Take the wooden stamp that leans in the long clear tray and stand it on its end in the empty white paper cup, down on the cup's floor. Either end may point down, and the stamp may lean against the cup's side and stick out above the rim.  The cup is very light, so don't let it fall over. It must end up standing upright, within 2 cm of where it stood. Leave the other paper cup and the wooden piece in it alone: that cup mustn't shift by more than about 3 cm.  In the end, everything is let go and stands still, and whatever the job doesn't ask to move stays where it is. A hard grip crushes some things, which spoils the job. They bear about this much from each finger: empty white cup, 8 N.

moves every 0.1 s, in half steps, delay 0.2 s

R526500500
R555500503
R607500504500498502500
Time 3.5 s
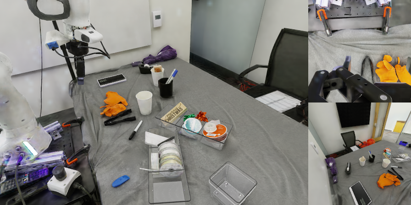C534 R419586421476597497463493593088e333484371

R652498504501496504500
R684500501499494506500
R698506500497492508500
R704510501495492509500
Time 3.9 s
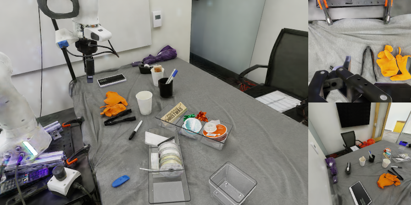C534 R431585422478597500463492592088e342480375

R706512502495490509500
R706516504495490507500
R704516503497490506500
R700522503497490508500
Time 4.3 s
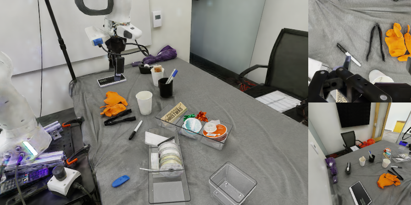C534 R458586423476597500460490591088e368476386

R695526506497490510500
R689536511500492512500
R688544515502492512500
R680564520502494512500
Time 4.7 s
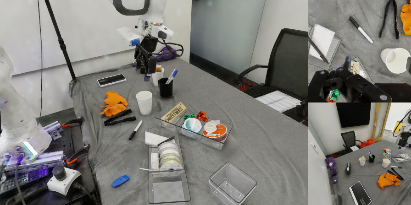C534 R485589423476597498456491590088e392482396

R674580521504494512500
R646592523503496510500
R622600524503496508500
R586588521503498508500
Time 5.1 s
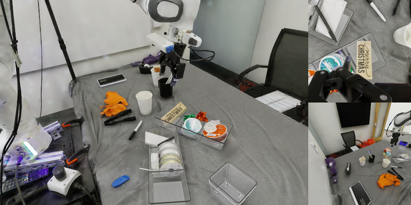C534 R510598425474596497454491588088e415495403

R559572520503498506500
R537538517505498505500
R520512513505498505500
R510496511507500505500
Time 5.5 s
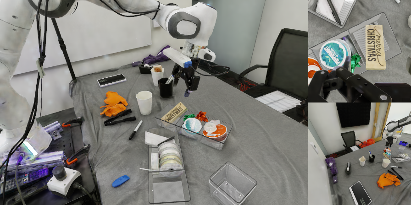C534 R522612427472596495453491588088e428510407

R505490507507500505500
R501490506507500505500
R499494506507500505500
R499498504
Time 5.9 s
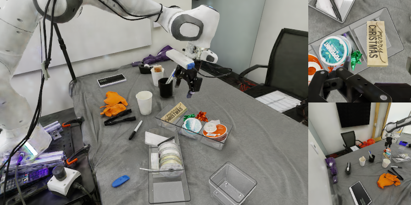C534 R524613427472596495453491588088e430513407

R501502504
R500504502
hold
hold
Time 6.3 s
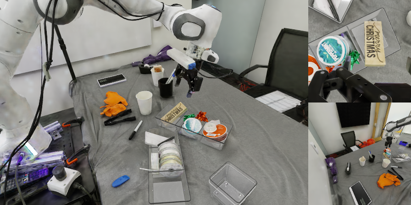C534 R524613428470595498453487588088e431514406

hold
hold
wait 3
R501520508498500498482
R502540516498498498482
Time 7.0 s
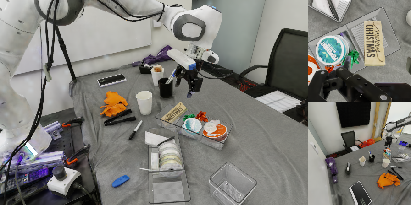C534 R524613428470595498453487587088e431515406

R506572527498498498485
R511596535498496498495
R517612536
R519616534497498494500
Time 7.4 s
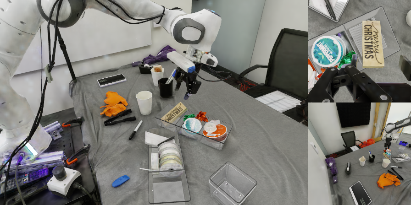C534 R523618430469595498453486587070e432517407

R520602526497500494500
R517584520499502494500
R516558514499502494500
R515540510499502492500
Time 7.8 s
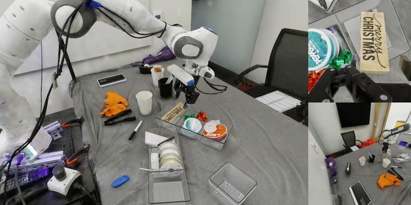C534 R523634434468595497451486586071e436525410

R515522508499502492500
R515512508499502494500
R513508508499502494500
R513506506499502494500
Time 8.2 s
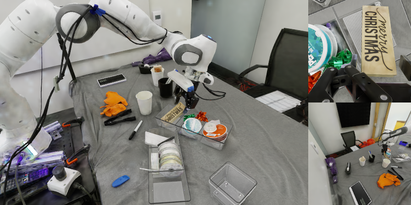C534 R524639435468595497451486586071e437528410

R511508507499502494500
R509508507499502494500
R507508505
R503506504
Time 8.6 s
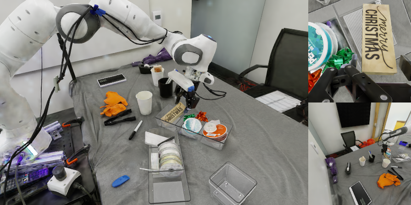C534 R525639435469595497450487586071e437529410

hold
hold
hold
R497498496
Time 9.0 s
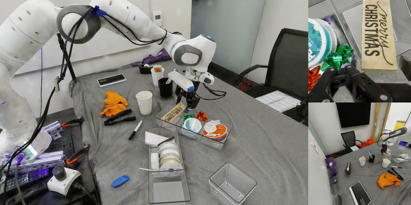C534 R525640436471596497451488586071e437529411

R497498496
R497498496
R497498496
R497498496
R497496496
R499496496
R500496498
R498496498
R498496500
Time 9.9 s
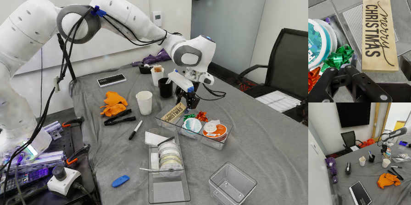C534 R525641436471596497451488586071e437529411

R498496500
hold
hold
hold
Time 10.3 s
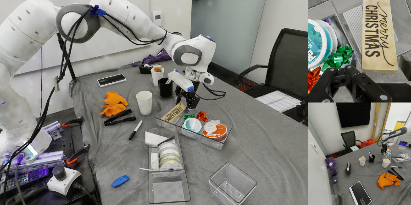C534 R525640436471596497451488586071e437529411

hold
R500502500500500500460
R500500500500500500460
R500500500500500500460
R500500500500500500460
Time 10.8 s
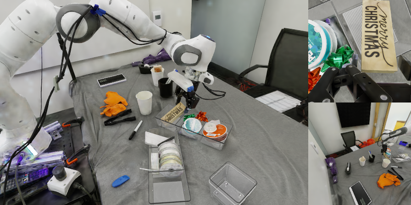C534 R525640436471596497451488586063e437528411

R498504502500500502460
R498504502500500502460
R498502502500500502460
hold
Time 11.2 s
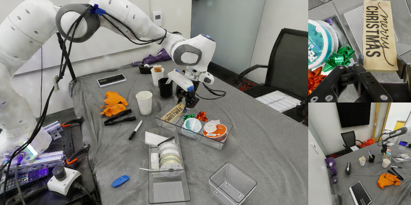C534 R525640435471596497451488586052e437528411

hold
hold
hold
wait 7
R502504500
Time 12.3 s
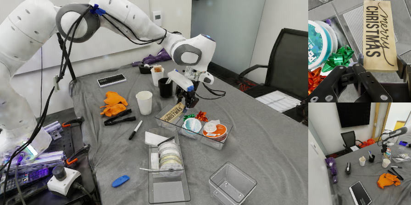C534 R525640435470595496451488586052e437528411

R502504500
R502504500
R502504500
R502504500
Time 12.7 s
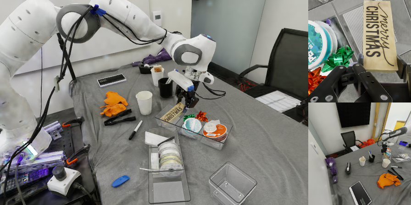C534 R525640436470595496451488586052e437528411

R502504500
R502488500
R500472500
R496438499501504492490
R494404497502506488490
R489360495506512471490
R481330494508518457490
R463324495509520448490
R440330492511522446490
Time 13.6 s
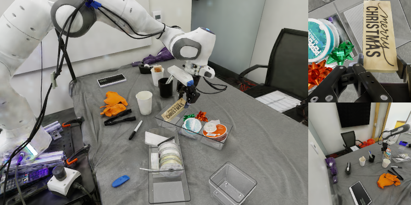C534 R528631436477597499453490588052e433521410

R422350488511524444490
R411366486509524444490
R401382487509524444490
R396390490509522444490
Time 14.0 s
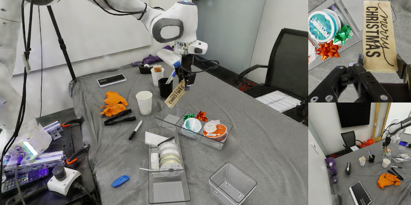C534 R528609439504600506462496592052e417499407

R387402497508522442490
R379410502510520442490
R380432506509518448490
R386452511513512460490
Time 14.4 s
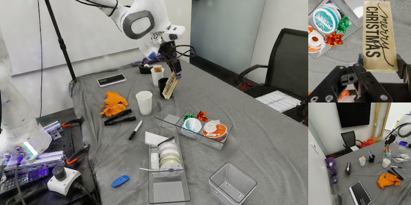C534 R519595441533594506474503596052e398485402

R401464511514510466490
R411470512514508470490
R415474515512508472490
R413476516512508470490
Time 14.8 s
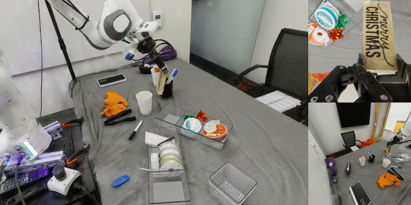C534 R506590444552585505482505598052e386479396

R408480522512508472490
R410478524512508470490
R399486526510508470490
R389492527506510473490
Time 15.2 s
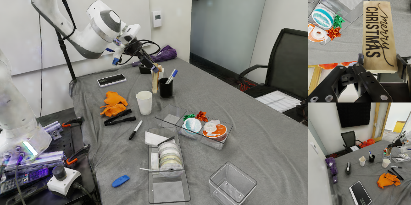C534 R497590448564577506488503599052e381478393

R402504519505506479490
R419514513502502486490
R447506499501500492490
R468498490499498494490
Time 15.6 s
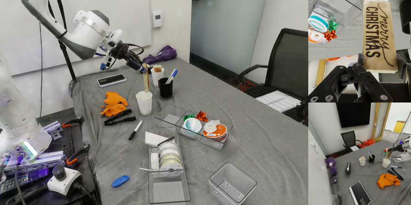C534 R484593454572570505493501600052e375477393

R480488489
R483484490499496494490
R483486490499496496490
R481486491
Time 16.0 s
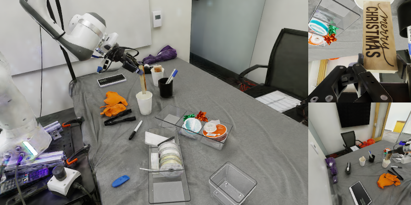C534 R481595455573569504494500600052e374477393

R483486490
R485488494
R491492495
R496496499
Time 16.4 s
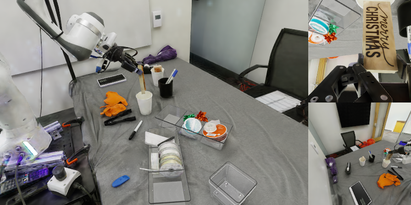C534 R480594454573568505492501600052e373476392

hold
R504504499
R504504501
R504504501
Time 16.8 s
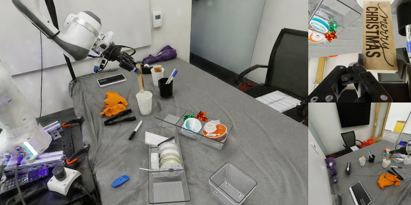C534 R478592453574567505492501600052e371476391

R504504501
R502504502
R503504504
R503504504
R503504504
R504502503
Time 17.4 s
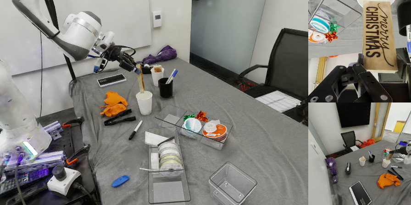C534 R478593453574567505492501600052e371476391

R504500503
R504498503
R502498502
hold
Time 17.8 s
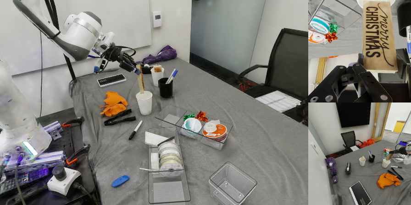C534 R478593453574568505492501600052e371476391

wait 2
R504514501
R509528505
R509548505
R509566505
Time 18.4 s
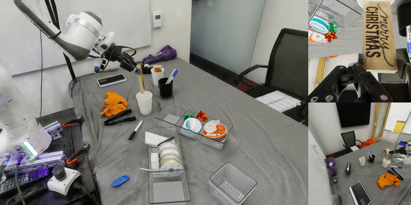C534 R479594453574567505492501600052e372476392

R507582505
R505592505
R503594506
R503594508
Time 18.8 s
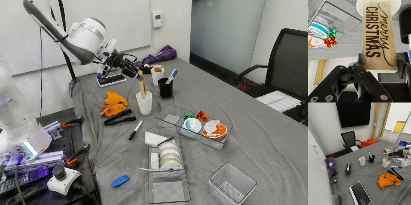C534 R480602453574567505492502600052e378477396

R503584510
R501574510
R501562510
R499550510
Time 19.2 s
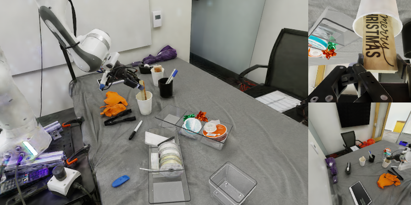C534 R480615453574567504492502600052e387481402

R499540508
R497532508
R497520506
R495512507
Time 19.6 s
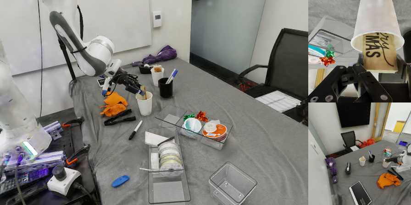C534 R480623453574568504492502600052e393483407

R495506505
R492506503
R492506503
R492506503
